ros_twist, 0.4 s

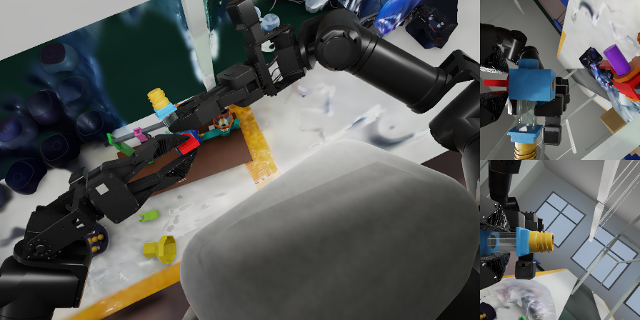R 341 84 353, -25 96 8, 60 22 -77, 24. L 295 74 359, 25 -97 -8, 76 14 63, 21. Camera 145 34 873, 19 -7 -98, -34 -94 0

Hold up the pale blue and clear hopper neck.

right_twist: {linear: {x: 0.000, y: 0.000, z: 0.000}, angular: {x: 0.01, y: 0.00, z: 0.00}}
right_gripper: {position: 0.000}
left_twist: {linear: {x: -0.021, y: 0.075, z: 0.007}, angular: {x: 0.00, y: 0.01, z: -0.01}}
left_gripper: {position: 0.024}
